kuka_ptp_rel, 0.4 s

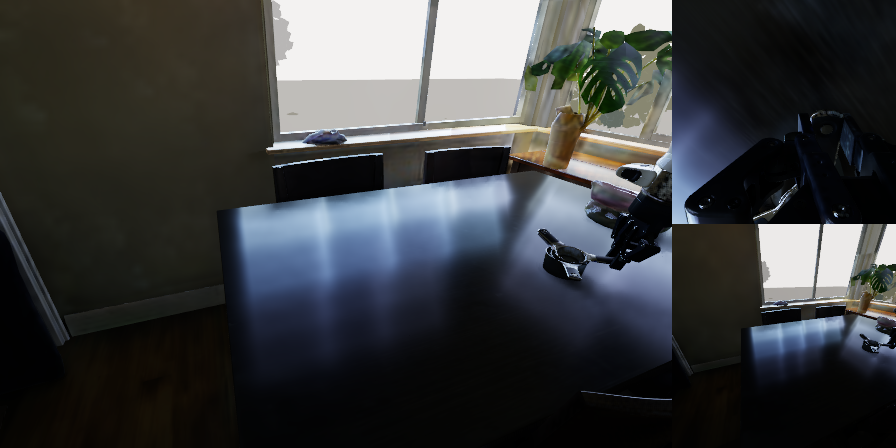R joints -82 40 38 -127 -49 161 -49, 459 -325 57, 19 1 -98, -67 73 -12, 25. Camera 208 516 444, 79 -43 -44, -47 -88 1

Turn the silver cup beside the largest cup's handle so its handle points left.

PTP_REL {A1 -0.34, A2 3.87, A3 3.74, A4 6.60, A5 -0.12, A6 -8.83, A7 -16.82}
GRIP(0.0)
